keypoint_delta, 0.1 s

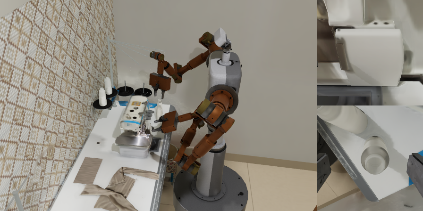R 3 1168 1828, -5 99 -16, -77 7 64, 56. L -24 1219 1547, -90 43 13, 14 -1 99, 84. Camera 1330, 0 56 83, 100 0 0

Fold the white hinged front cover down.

R500500500503500497496500503 L488505499500500496501501505
